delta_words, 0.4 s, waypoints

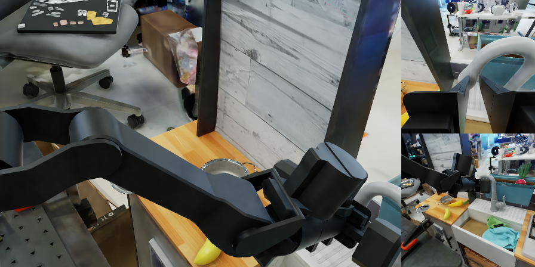R 212 474 434, 66 46 59, 67 0 -75, 14. Camera 637, 0 62 79, 100 0 0

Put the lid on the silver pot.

R left 22 near 11 tipnear 1 tipleft 1 close 1
